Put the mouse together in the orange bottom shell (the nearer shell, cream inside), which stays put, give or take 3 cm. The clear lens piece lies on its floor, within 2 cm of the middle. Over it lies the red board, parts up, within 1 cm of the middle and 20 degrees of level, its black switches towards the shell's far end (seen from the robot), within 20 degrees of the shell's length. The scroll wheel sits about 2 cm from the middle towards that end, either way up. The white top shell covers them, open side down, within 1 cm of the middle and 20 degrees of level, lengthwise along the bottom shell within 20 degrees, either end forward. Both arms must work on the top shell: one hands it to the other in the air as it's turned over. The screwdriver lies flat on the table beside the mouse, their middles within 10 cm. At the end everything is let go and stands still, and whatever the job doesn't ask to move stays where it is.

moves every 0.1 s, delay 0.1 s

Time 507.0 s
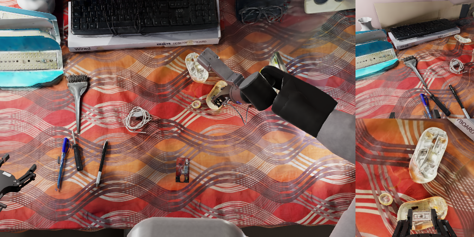C575 R528771338477594525572499569033e603682274 L399739283531558576593498463071e429710170

R498504499e497496504
R498502500500500500514e498494504
R499499501500500500510
R499499501500500500508
hold
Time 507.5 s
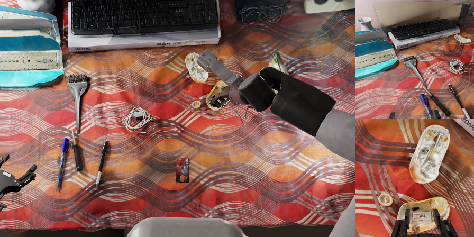C575 R528772338477594525573499569042e602681275 L399739283531558576593498463071e429710170

hold
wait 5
R500492500 L509503503500505500484
R501485499 L518507506499510501484
R506472495502499502500 L534514513499520501489e464485505
R511464490503498503500 L547518518499528501500e449481513
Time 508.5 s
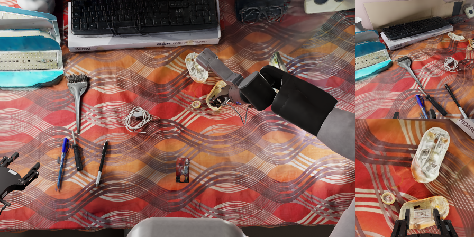C575 R528769337476594525572500569042e604679273 L404740285538558572589499454056e425709172

R521464481504496505500 L553523515497531503500
R527467475506494507500 L555522515498532504500
R535472470507494508500 L556519515500533504500e449485544
R536474466508493508500 L555518514501533505500e448479552
R537475464508493508500 L555519508502535507500
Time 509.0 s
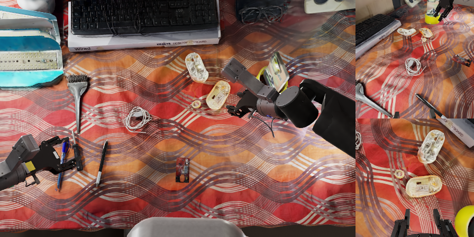C575 R539752326463588530564501577042e621670255 L431750294567562541551503414055e401703186

R537476464507493509500 L556516506503536506500
R533479469506495507500 L556513504505536506500e481496566
R529482474505496506500 L556510504507535506500e494504565
R518487483503497504500 L553509500509535505500
R514493490502499502500 L555505500509535503500
